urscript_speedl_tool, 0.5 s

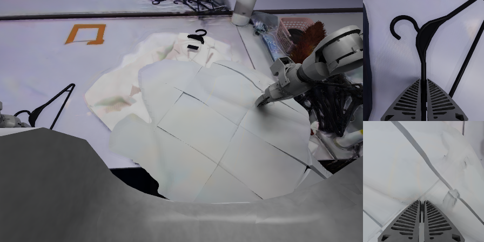R 344 528 397, -5 96 28, 98 -1 20, 7. L -704 615 291, -14 98 16, 89 5 45, 11. Base. Head 0 60. Camera 653, 0 86 51, 100 1 0

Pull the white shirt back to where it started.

speedl(in_tool([-0.001, 0.000, 0.005, 0.00, 0.00, 0.00]), a=5) # right
rq_move(239) # right
speedl(in_tool([0.000, 0.000, 0.000, 0.00, 0.00, 0.00]), a=5) # left
rq_move(255) # left
set_base([0.000, 0.000, 0.000])
set_head([0.00, 0.00])
